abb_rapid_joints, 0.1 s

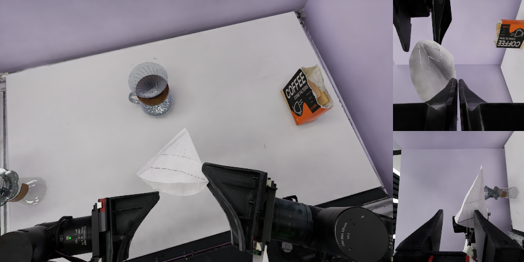R joints 59 49 54 -6 -4 -89, 187 -33 406, 46 89 0, 0 0 -100, 49. L joints -24 50 36 20 72 84, 181 62 339, -10 -99 2, 0 -2 -100, 1. Camera 138 -3 781, 31 -8 -95, -25 -97 0
T_ROB_R: MoveAbsJ [59.2,48.8,53.5,-5.9,-3.5,-89.2], vmax, fine, tool0;
T_ROB_R: g_MoveTo 48.8;
T_ROB_L: MoveAbsJ [-23.8,50.4,36.2,19.7,72.4,84.4], vmax, fine, tool0;
T_ROB_L: g_MoveTo 0.7;

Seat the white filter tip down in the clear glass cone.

T_ROB_R: MoveAbsJ [59.2,51.4,55.3,-5.1,-3.2,-89.3], vmax, fine, tool0;
T_ROB_R: g_MoveTo 49.7;
T_ROB_L: MoveAbsJ [-24.1,49.8,36.3,19.4,72.3,84.4], vmax, fine, tool0;
T_ROB_L: g_MoveTo 0.0;
